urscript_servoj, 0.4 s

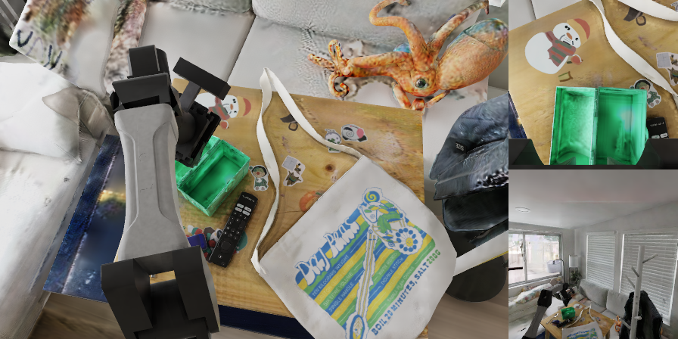R joints 30 131 127 -67 17 43, 436 224 112, 40 -11 -91, -27 -96 -1, 35. Camera 150 0 750, 42 14 -90, 31 -95 0
servoj([0.5153, 2.2949, 2.2159, -1.1745, 0.2917, 0.7468])
rq_move(133)

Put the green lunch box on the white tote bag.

servoj([0.5152, 2.3098, 2.2409, -1.1349, 0.2833, 0.7686])
rq_move(130)
